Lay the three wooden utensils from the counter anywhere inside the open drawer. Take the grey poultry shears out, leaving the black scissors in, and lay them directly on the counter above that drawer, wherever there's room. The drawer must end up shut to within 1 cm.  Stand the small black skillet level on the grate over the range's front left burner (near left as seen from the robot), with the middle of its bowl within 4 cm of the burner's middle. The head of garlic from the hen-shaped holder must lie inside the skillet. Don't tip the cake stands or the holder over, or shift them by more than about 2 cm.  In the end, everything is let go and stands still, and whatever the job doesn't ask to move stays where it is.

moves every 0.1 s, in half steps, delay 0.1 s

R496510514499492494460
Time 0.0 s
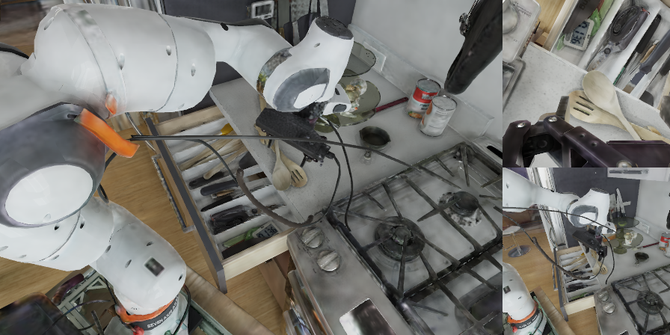C549 R523655393485599508417483553085e443558313

R492520527500484488460
R489536547499472478460
R486548559498464471460
R485554565498460469469
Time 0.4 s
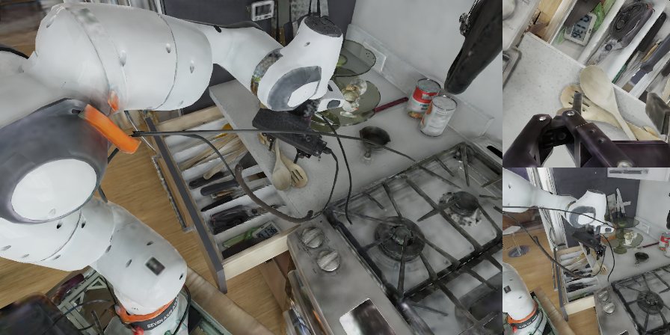C549 R521659398492599507411490545053e443558314

R485556566499458467479
R487554565499456467488
R489552565499456467500
R489550565501456468500
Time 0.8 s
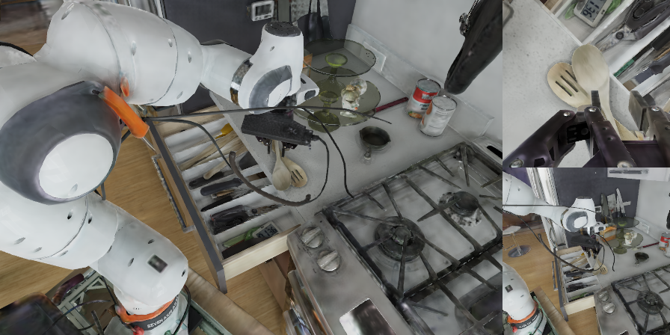C549 R519666407505600506404503528032e444557317

R489550567501456468500
R491550561500460472500
R496548556499466476500
R499542548499472480500
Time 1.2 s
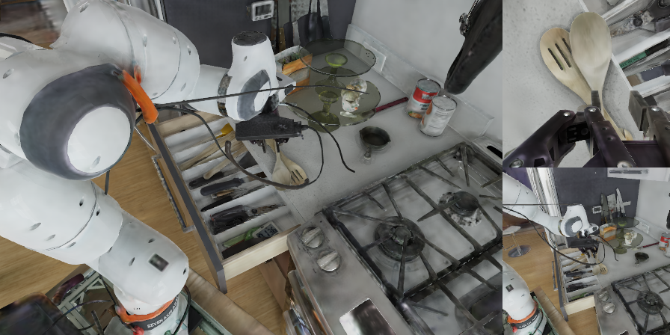C549 R516673417519598508402518507032e446557323

R503532537500482484500
R511526526501490490500
R516522518501496492500
R520518515503498494500
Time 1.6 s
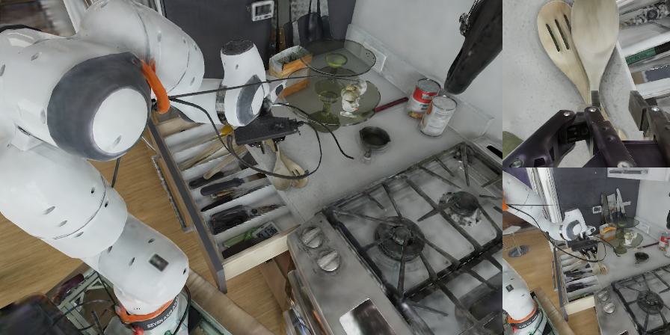C549 R516679422524597509403525496032e448558328

R520516513
R522514513
R522512513
R524512514
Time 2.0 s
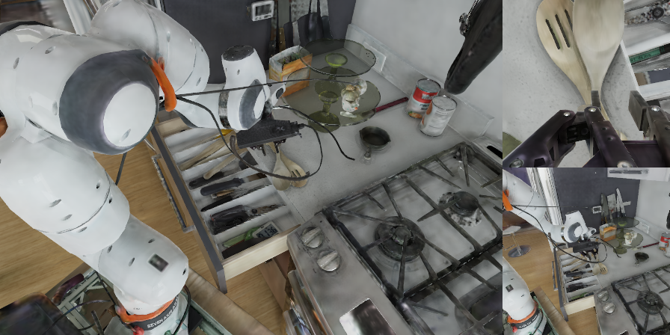C549 R517682423525596510403525495032e450558331

R524508516501500496500
R520504513
R518500513
R517498510
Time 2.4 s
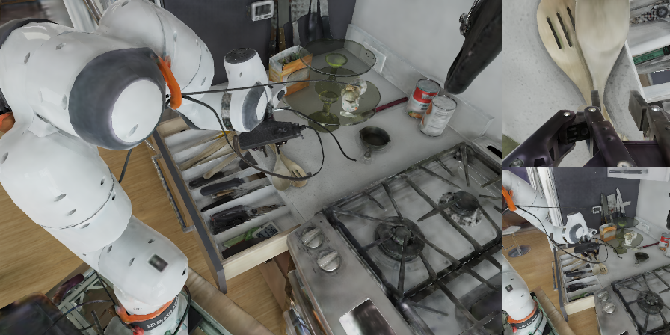C549 R518684424525596510404526494032e451558333

R515496508
R515496508
R515496508
R511498506
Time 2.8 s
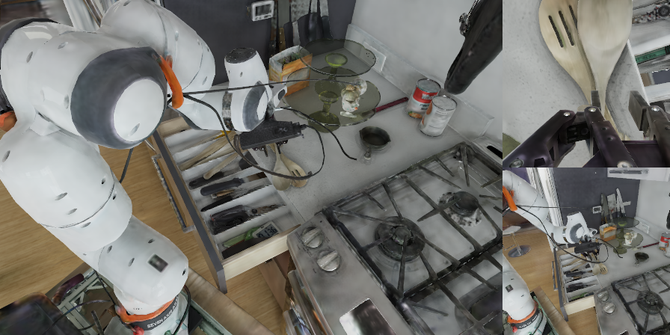C549 R519683424526596510404526494032e452558333

R507500505
R504500503
hold
hold
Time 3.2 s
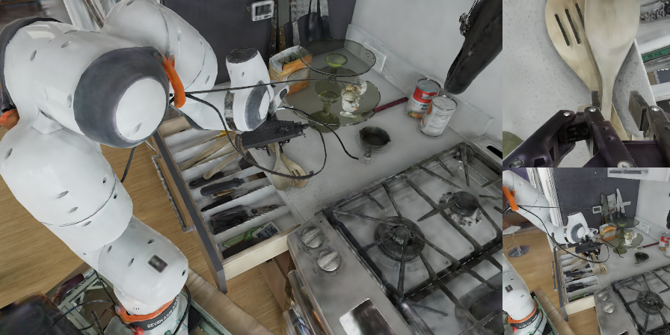C549 R520683425526596510404527495032e452558334

hold
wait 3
R504512503
R507522505
R511528508500498500500
